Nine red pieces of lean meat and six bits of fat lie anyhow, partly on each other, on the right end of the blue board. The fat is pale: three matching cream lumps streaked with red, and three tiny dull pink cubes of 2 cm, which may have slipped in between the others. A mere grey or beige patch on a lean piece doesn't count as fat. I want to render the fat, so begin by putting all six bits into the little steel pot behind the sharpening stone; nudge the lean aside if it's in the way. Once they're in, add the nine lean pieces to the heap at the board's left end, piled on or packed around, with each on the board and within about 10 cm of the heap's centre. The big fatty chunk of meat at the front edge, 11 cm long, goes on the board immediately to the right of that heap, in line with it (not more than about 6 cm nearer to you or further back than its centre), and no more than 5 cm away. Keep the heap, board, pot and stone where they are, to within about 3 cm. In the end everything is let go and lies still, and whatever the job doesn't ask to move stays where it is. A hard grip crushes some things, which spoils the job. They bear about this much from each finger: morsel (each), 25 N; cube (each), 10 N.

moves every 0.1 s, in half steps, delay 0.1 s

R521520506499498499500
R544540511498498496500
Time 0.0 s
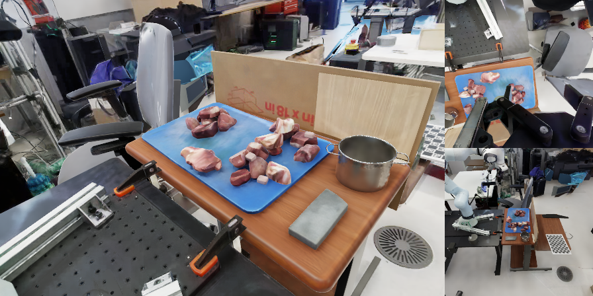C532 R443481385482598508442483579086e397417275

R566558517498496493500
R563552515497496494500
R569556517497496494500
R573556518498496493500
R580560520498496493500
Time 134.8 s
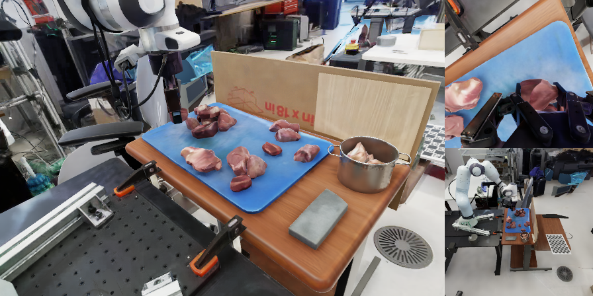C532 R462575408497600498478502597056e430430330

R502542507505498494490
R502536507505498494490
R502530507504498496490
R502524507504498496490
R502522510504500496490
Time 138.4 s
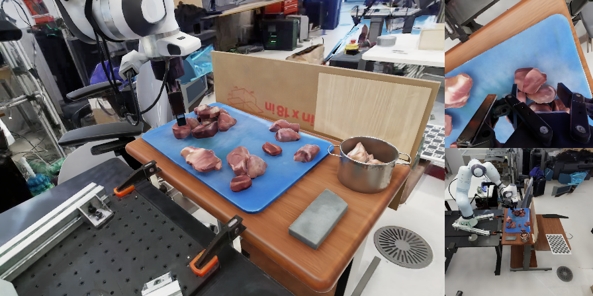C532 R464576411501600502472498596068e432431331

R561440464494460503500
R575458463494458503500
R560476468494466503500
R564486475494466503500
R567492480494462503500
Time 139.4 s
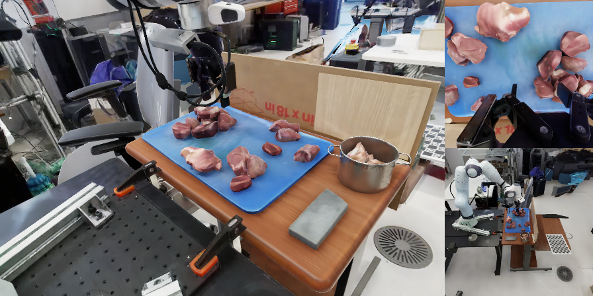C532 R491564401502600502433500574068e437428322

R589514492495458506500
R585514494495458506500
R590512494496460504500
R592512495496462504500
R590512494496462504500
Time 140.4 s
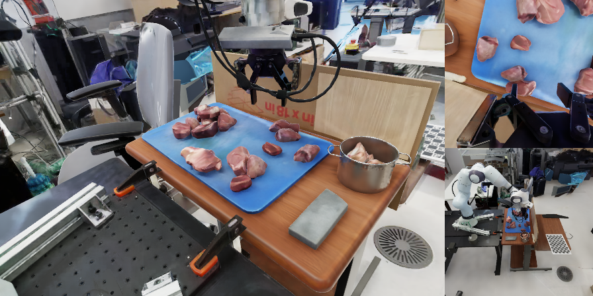C532 R522565394502600502409501542068e451435322

R535508503496482504500
R530508506496486504500
R524508506496488504500
R523508505495488506500
R521508503495488506500
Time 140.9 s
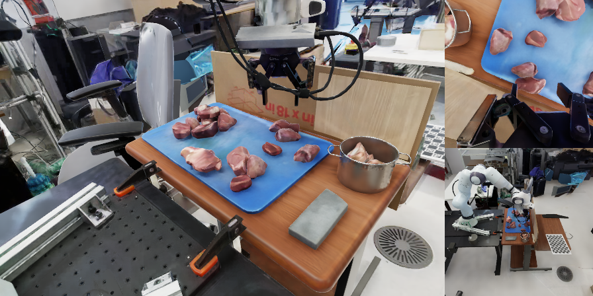C532 R528566393502600501406502535068e454437322

R521508503496488504500
R519508504496490504500
R512508505497492506500
R507508507497494506500
R503506508497496506500
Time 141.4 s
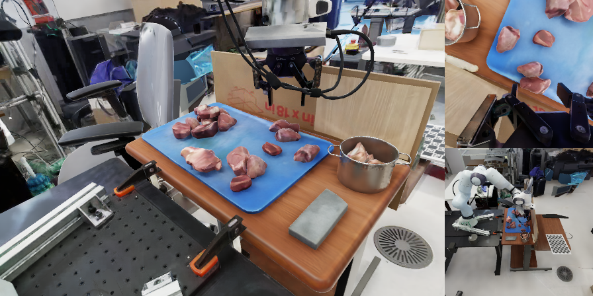C532 R531566393502600501405502531068e455438322

R502506507496496504500
R500506508496496504500
R500506508496496504500
R502506507
R503506506
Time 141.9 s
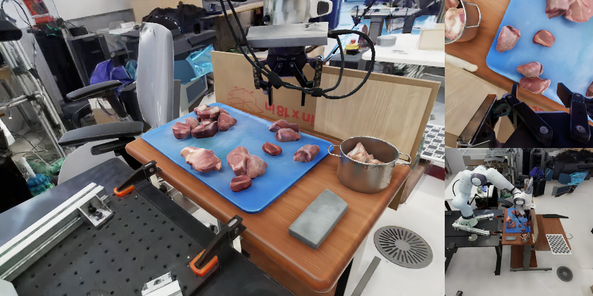C532 R531566393501600500405501530068e456439322

R502504504
hold
hold
hold
hold
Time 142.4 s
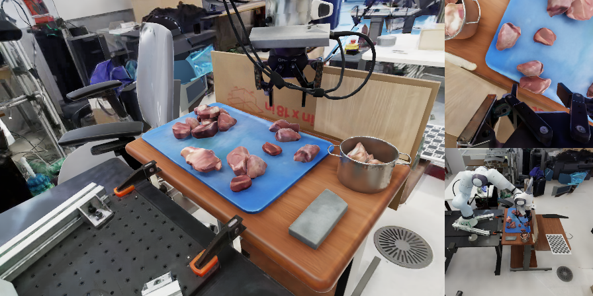C532 R531567394500600500404500529068e457440323

R500498497
R500498497
R500498497
R500498497
R500498497
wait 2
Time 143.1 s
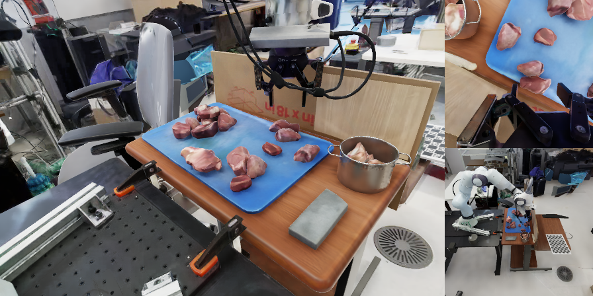C532 R531567394500600499404500529068e457440324

R497498500
R497498500
R498516487501500501512
R499534477501500501512
R500554473501500501511
R502568477
R504560490
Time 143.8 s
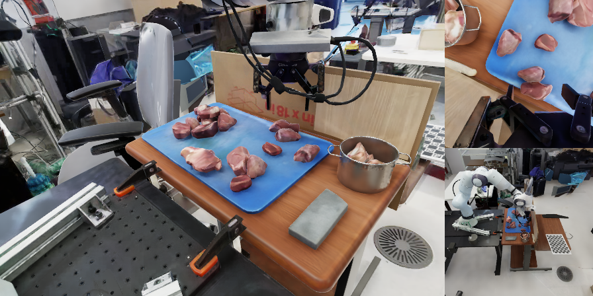C532 R531570391499600498404500529080e457441324

R504560498
R507554504506500497500
R507548507506500497500
R507544507506500497500
R507540507
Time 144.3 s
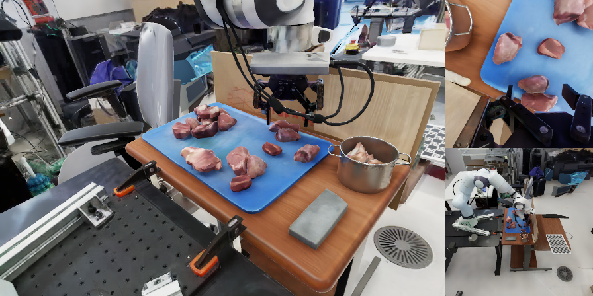C532 R530579389499600498404499530081e460444325

R509536505
R510534507
R510532507
R510532507
R510528510
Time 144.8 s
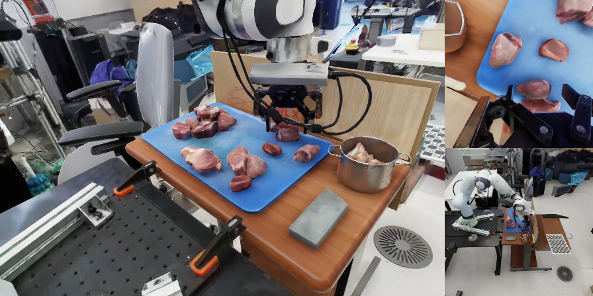C532 R530583389498600498405499530081e461446326

R510522510
R510516510
R513514509
R513512509
R513512509
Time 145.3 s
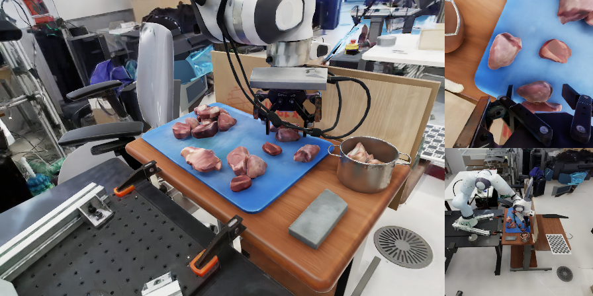C532 R530585389498600498405499530081e462447327

R510512507
R507510504
R506506503
hold
hold
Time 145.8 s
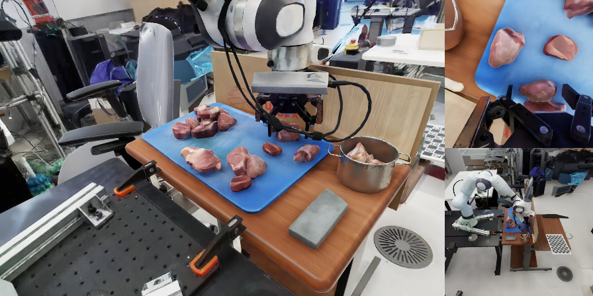C532 R531586390500600500405500530081e463448327

R499496501
R496496502
R496498502
R496498499
hold
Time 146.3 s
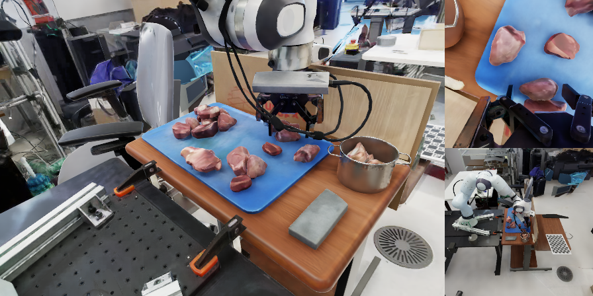C532 R531586390500600500404500529081e463448327

R498498496
R498498496
hold
R497500497500500500460
R496500499500500500460
R496500499500500500460
R497500497500500500460
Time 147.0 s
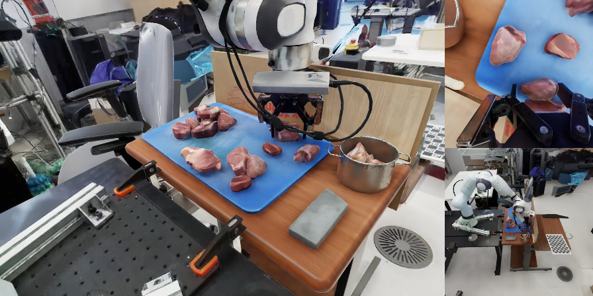C532 R532586390500600500404500529064e463448327

R497500497500500500460
R497500497500500500460
R497500497500500500460
R497500497499500501460
R497500497499500501460
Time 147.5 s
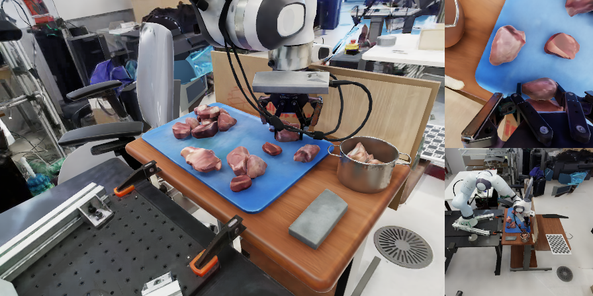C532 R532586390500600500404500529054e463448327

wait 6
R497470497
R497438497
R497424500500504500490
R496416504501510499490
R485426516501518499490
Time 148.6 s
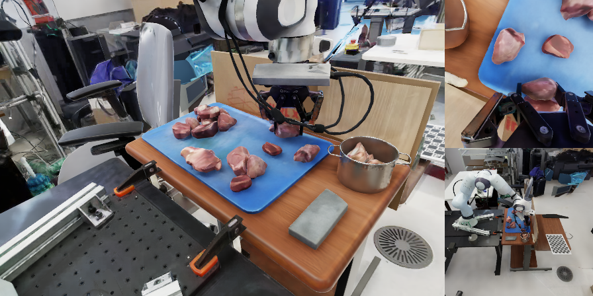C532 R532580390500600499405500530054e461445326

R473440527500526500490
R455458548500538500490
R443468567500546500490
R451478558503538500490
R451482561503540500490
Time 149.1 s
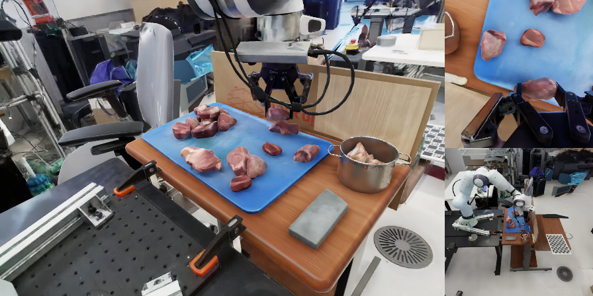C532 R526573396500600499411500545054e457441326

R453484563503546500490
R465484549501540499490
R460484558501542499490
R456484568501546499490
R467484559503538500490
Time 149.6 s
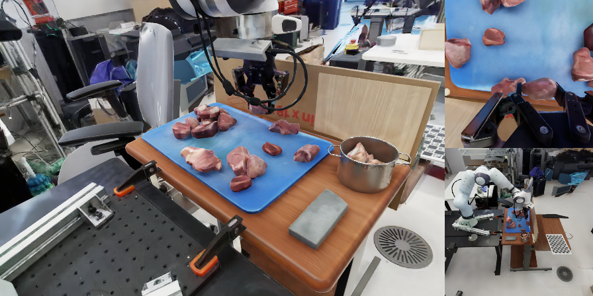C532 R516573405500600499423501564054e452441330

R462486568501538501490
R460490572501540501490
R463494572500540500490
R461508578501538499490
R462520579501536499490
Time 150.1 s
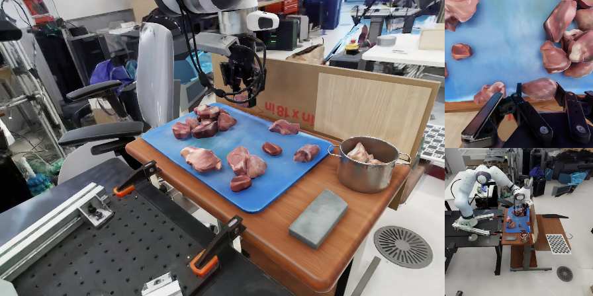C532 R506571415500600499439501579054e448442334

R477522563501528501490
R492524550501522501490
R503524538503518500490
R511532529501514499490
R512540528503510500490
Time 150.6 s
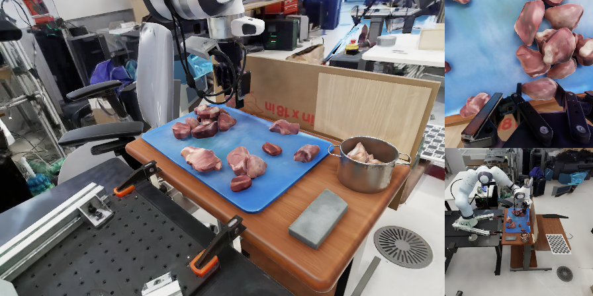C532 R500575421499600499450501586054e446444339

R511542529503508500490
R512542531504506498490
R514536532506506497490
R514530535507506495490
R515526533507506495490
